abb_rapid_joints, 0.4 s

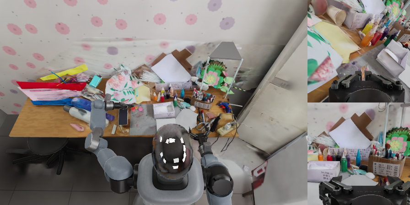R joints -97 79 34 127 8 -13 -4, 429 -223 149, 96 12 -25, 13 -99 4, 103. L joints 10 -56 3 -32 -25 26 74, 654 264 62, 33 -78 -54, -65 -60 47, 9. Camera -187 42 1341, 56 3 -82, 2 -100 -3
T_ROB_R: MoveAbsJ [-96.6,79.1,33.9,126.7,7.5,-12.7,-3.7], vmax, fine, tool0;
T_ROB_R: g_MoveTo 103.2;
T_ROB_L: MoveAbsJ [9.9,-55.5,3.4,-32.1,-25.1,26.0,73.6], vmax, fine, tool0;
T_ROB_L: g_MoveTo 8.7;

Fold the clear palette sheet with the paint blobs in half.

T_ROB_L: MoveAbsJ [8.8,-56.2,3.8,-29.8,-24.7,25.0,74.1], vmax, fine, tool0;
T_ROB_L: g_MoveTo 0.0;
